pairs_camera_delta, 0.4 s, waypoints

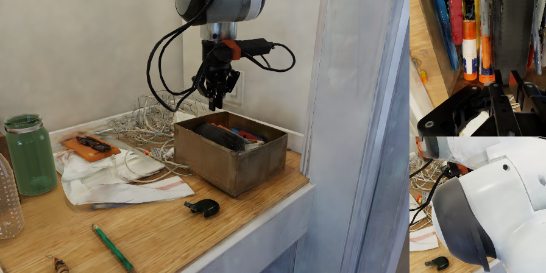R 28 -82 882, -2 90 44, -83 23 -50, 17. Camera 424, 0 -92 -39

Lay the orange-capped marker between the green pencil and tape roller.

position x=+11 y=-7 z=+29 rotation rx=-1.9 ry=-0.9 rz=-0.3 grip=+1
